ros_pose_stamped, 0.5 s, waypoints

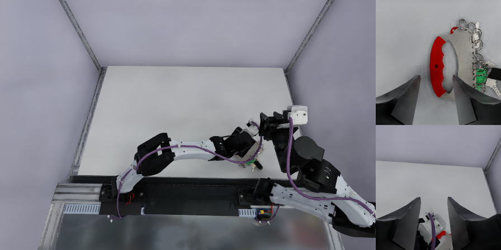R 193 -248 380, 100 9 -1, 9 -100 1, 40. L 224 -229 73, 57 -58 -58, -72 -70 0, 47. Camera -165 4 955, 48 2 -88, 2 -100 -1
right_pose: {position: {x: 0.1930, y: -0.2482, z: 0.3803}, orientation: {x: -0.708, y: -0.034, z: -0.704, w: 0.030}}
right_gripper: {position: 0.0405}
left_pose: {position: {x: 0.2237, y: -0.2288, z: 0.0727}, orientation: {x: 0.818, y: -0.347, z: 0.423, w: 0.177}}
left_gripper: {position: 0.0468}

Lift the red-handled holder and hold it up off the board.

right_pose: {position: {x: 0.1930, y: -0.2482, z: 0.3803}, orientation: {x: -0.708, y: -0.033, z: -0.705, w: 0.031}}
right_gripper: {position: 0.0399}
left_pose: {position: {x: 0.2382, y: -0.2475, z: 0.0145}, orientation: {x: 0.817, y: -0.354, z: 0.419, w: 0.180}}
left_gripper: {position: 0.0461}
